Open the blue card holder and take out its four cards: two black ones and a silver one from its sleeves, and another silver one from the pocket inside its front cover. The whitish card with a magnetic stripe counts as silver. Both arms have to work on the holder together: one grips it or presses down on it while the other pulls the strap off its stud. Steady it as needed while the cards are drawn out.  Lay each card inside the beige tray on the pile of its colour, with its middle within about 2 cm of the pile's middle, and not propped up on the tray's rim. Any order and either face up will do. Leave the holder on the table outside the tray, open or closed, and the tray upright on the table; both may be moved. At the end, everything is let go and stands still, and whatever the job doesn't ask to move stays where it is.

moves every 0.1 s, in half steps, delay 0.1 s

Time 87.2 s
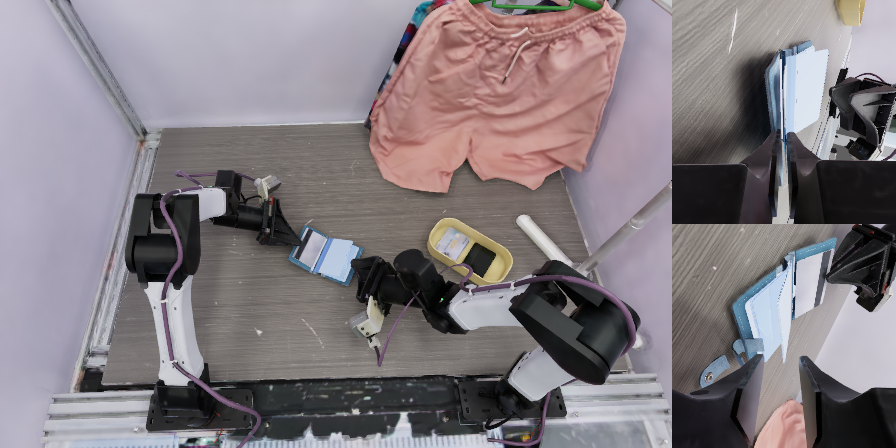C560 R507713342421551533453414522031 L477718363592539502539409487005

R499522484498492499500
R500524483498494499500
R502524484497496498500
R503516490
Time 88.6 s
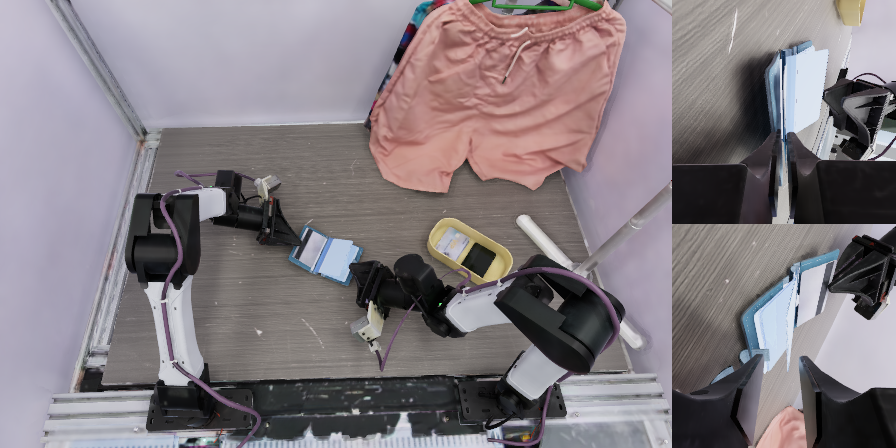C560 R506716340419550532454413518031 L477718363592539502539409487005

R486500509507500515500
R482494511509500519500
R485490511507502518500
R488488509504502515500
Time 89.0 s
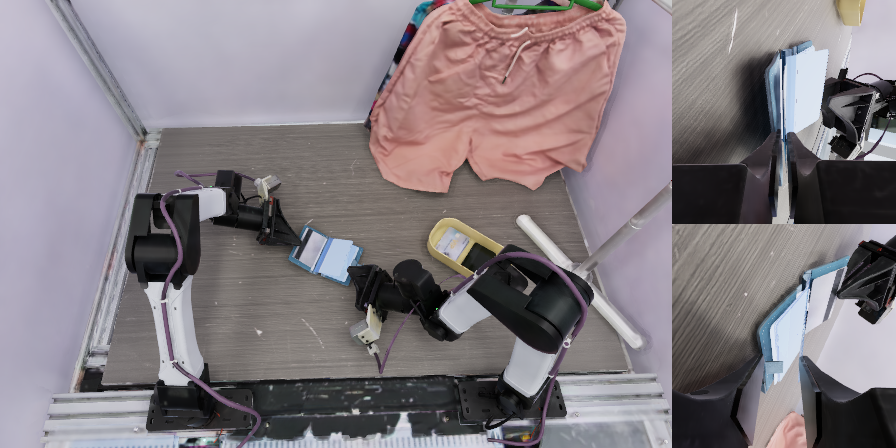C560 R505720341417546532457411516031 L477718363592539502539409487005

R494484505502502511500
R494482505501502508500
R498490503498502506500
R498492503
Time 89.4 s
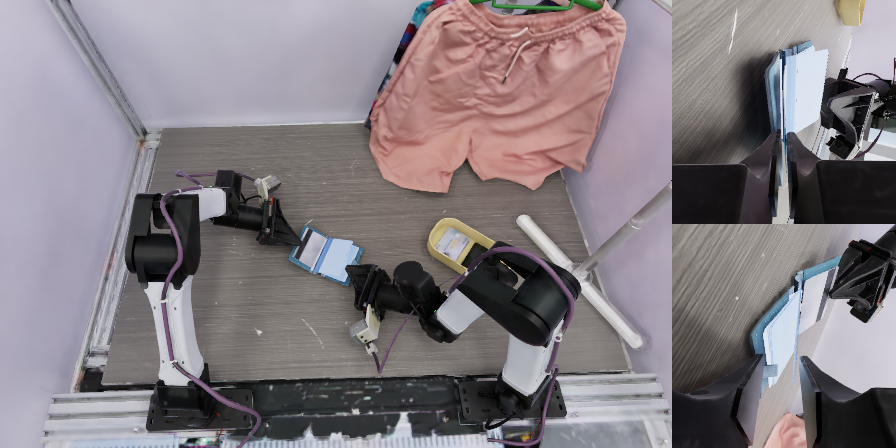C560 R504719341415542533460409514031 L477718363592539502539409487005

R499494502
R499496502
R500496503
R500496503
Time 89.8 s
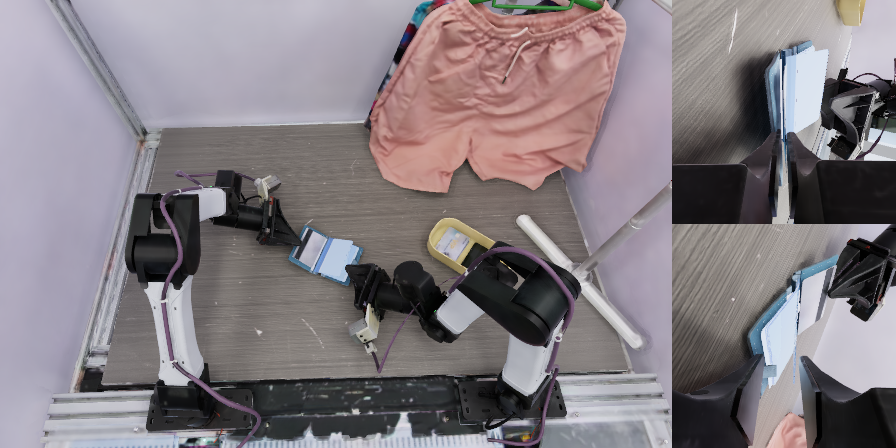C560 R504719341415542533461409515031 L477718363592539502539409487005

R499496502
R500496503
R500496503
R500496503
R500496503
R500496503
R495498504
R488500506
R488500506
R488504506
R492512504
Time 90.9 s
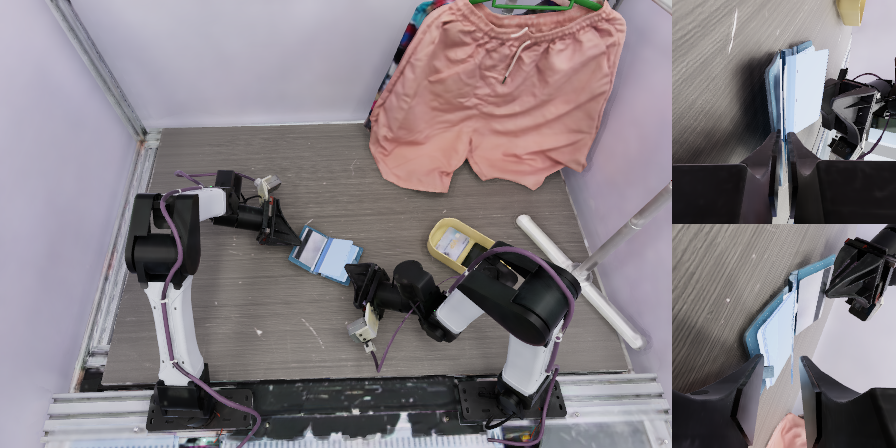C560 R503718342415541533462409515031 L477718363592539502539409487005

R493518502
R493522502
R494518501
R493512502
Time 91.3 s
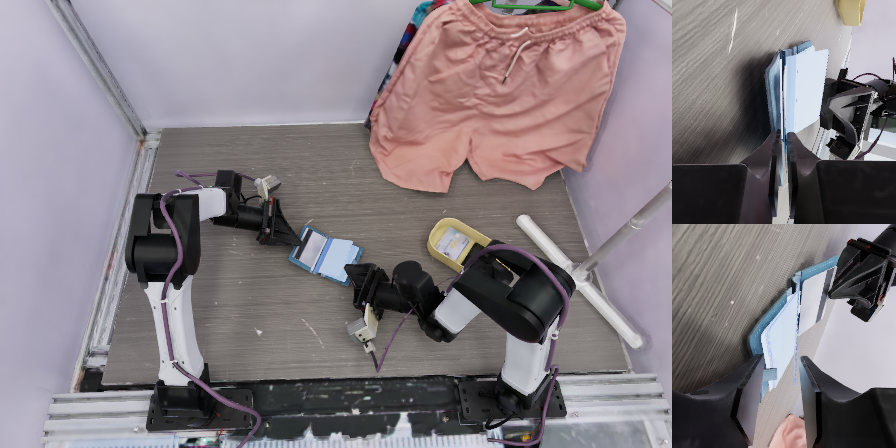C560 R503720342415541533462409516031 L477718363592539502539409487005

R493506502
R493508502
R494510501
R494510501
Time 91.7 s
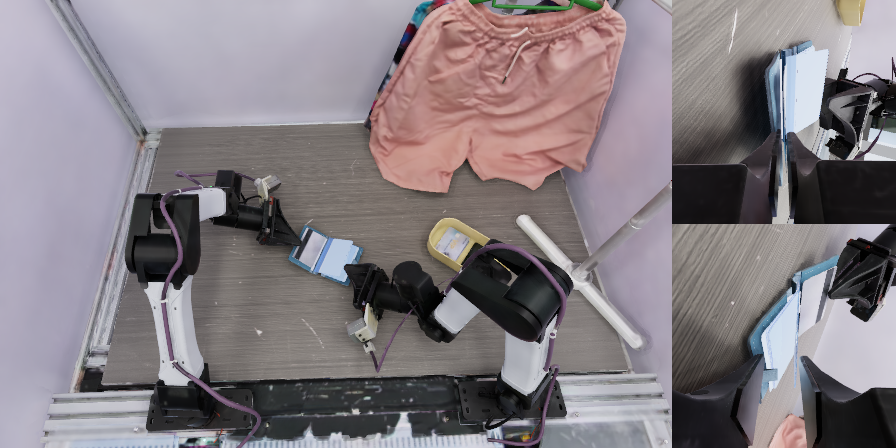C560 R503720342415540533462409515031 L477718363592539502539409487005

R494510501
R496504502
R500504503
R503504502
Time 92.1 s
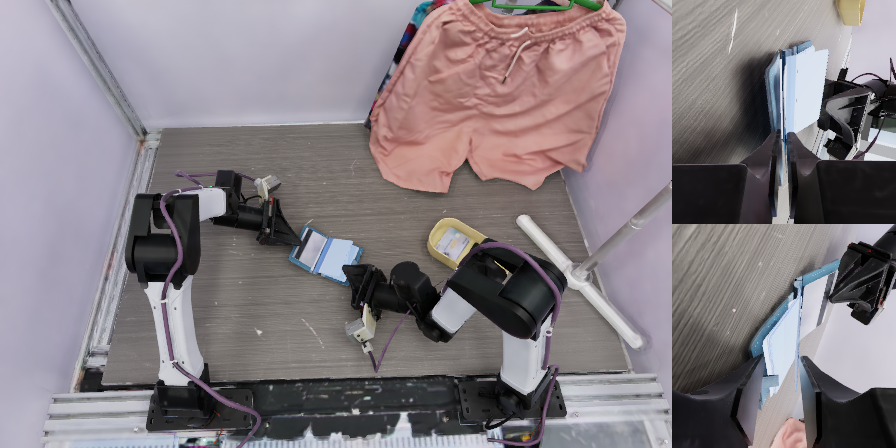C560 R502720342414540532462409515031 L477718363592539502539409487005

R503504502
R503504502
R503504502
R503504502
R503502500
R503502500
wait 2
R497502500
R492502504
R486500505
R482500504
R482498504
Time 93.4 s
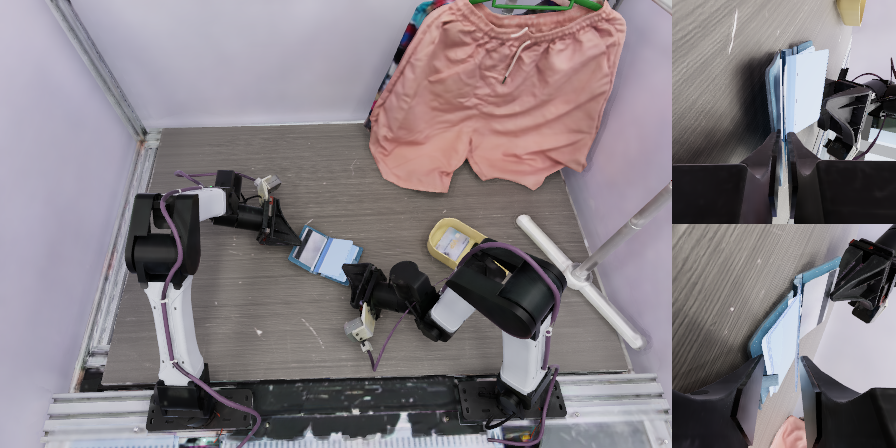C560 R502721343415541534462409515031 L477719363592539502539409487005

R485498504
R487498501
R487498501 L502500497
R487498501 L502500497
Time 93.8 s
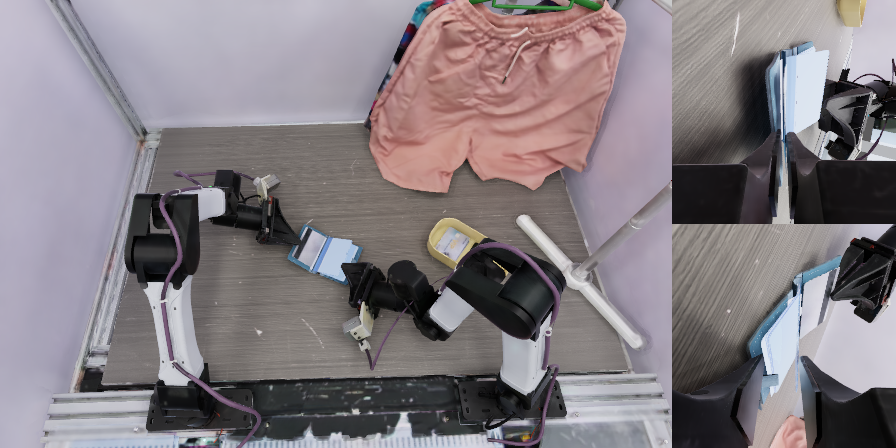C560 R501721343416541534462409516031 L476719363592539503539409486005

R487498501 L501500496
R488498499 L502500497
R488498499 L502500497
R488498499 L501500496
R488498499 L501500496
R488498499 L501500496
R488498499
R488498499
R488494499
R488490499
R488488499
R488484499
R488480499
R488476499
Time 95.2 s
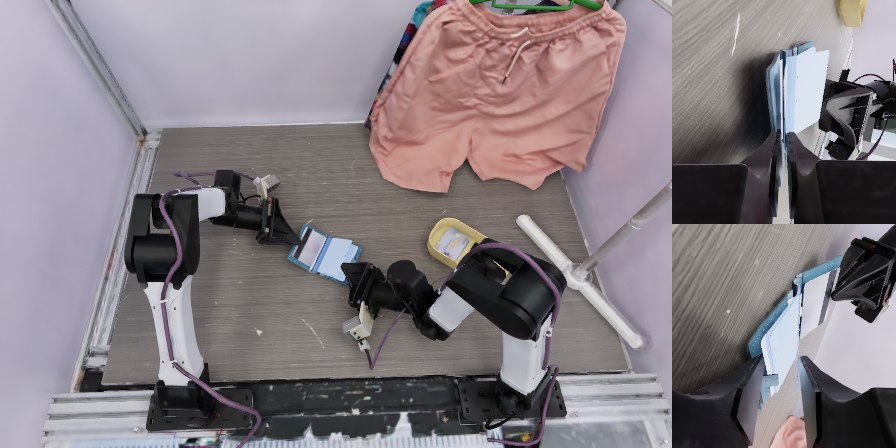C560 R501721343416542534461409516031 L476719363592539503539409486005

R487472501
R486468499
R486466499504496505500
R486462499505496506500
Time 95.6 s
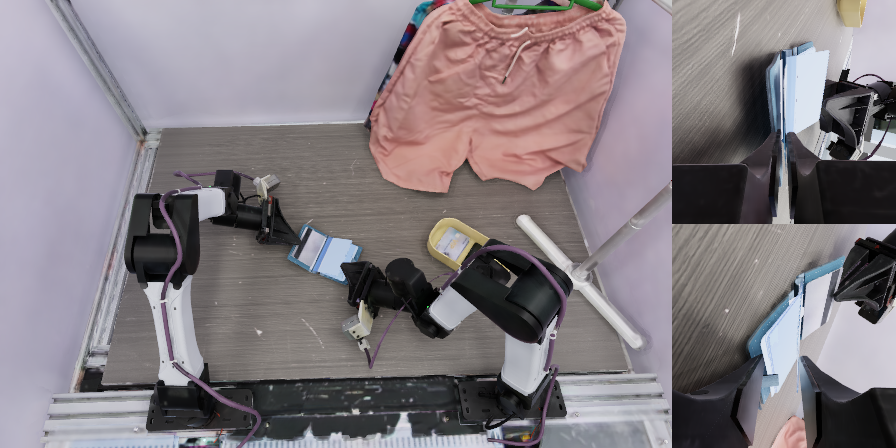C560 R501721343417544533459410518031 L476719363592539503539409486005

R484458501505496506500
R483454500507496508500
R483454500507496508500
R484458501507496510500
